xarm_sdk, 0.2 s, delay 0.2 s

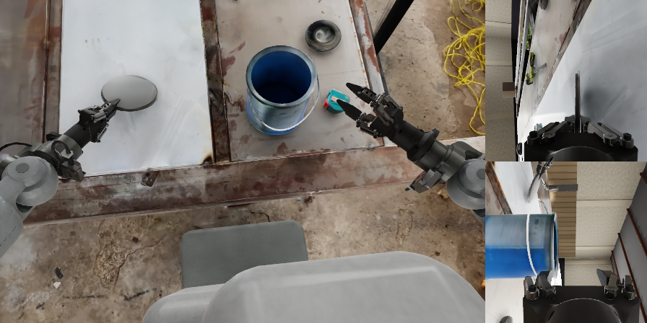R 430 -242 209, 71 70 0, 0 0 100, 71. L 543 279 69, 77 -49 -42, -35 22 -91, 10. Camera 117 9 848, 29 -3 -96, -11 -99 0
right.set_servo_cartesian([429.7, -242.1, 208.8, 90.0, 0.0, 134.4])
right.set_gripper_position(675)
left.set_servo_cartesian([542.8, 278.7, 68.7, -114.7, -0.2, -122.4])
left.set_gripper_position(94)

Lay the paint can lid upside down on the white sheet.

right.set_gripper_position(681)
left.set_servo_cartesian([541.5, 279.9, 60.8, -120.1, 0.0, -122.4])
left.set_gripper_position(309)
